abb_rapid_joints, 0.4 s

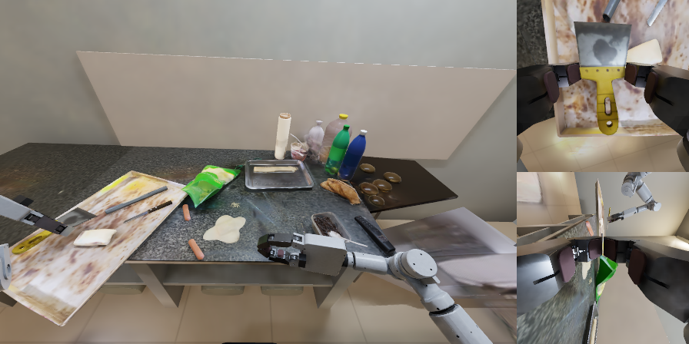R joints 101 -74 70 100 94 -58 22, 413 -19 95, 21 97 -8, 10 6 99, 10. L joints -124 -50 71 -97 -43 127 27, 478 747 80, 26 -10 -96, -37 -93 -1, 77. Torso joints 265. Base. Camera 61 1 683, 80 -2 -60, 0 -100 4
T_ROB_R: MoveAbsJ [100.6,-73.9,70.3,100.0,94.3,-58.4,22.4], vmax, fine, tool0;
T_ROB_R: g_MoveTo 10.2;
T_ROB_L: MoveAbsJ [-123.8,-49.7,70.8,-96.7,-43.1,126.7,27.4], vmax, fine, tool0;
T_ROB_L: g_MoveTo 76.7;
Set_torso [265.2];
Set_base [0.0,0.0,0.0];

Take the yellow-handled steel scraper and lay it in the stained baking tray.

T_ROB_R: g_MoveTo 9.8;
T_ROB_L: MoveAbsJ [-119.4,-46.7,63.1,-90.6,-44.0,120.9,35.3], vmax, fine, tool0;
T_ROB_L: g_MoveTo 74.0;
Set_base [0.0,0.0,0.2];
